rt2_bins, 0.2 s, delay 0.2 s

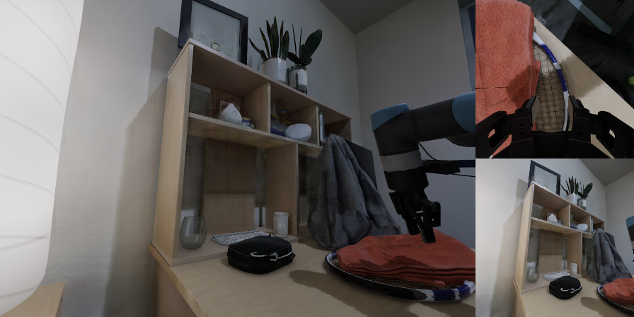R 519 -141 150, -15 -26 -95, -44 88 -17, 39. Camera 581 506 239, 60 -79 15, -80 -60 3

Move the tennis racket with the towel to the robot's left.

0 122 124 120 137 125 139 137
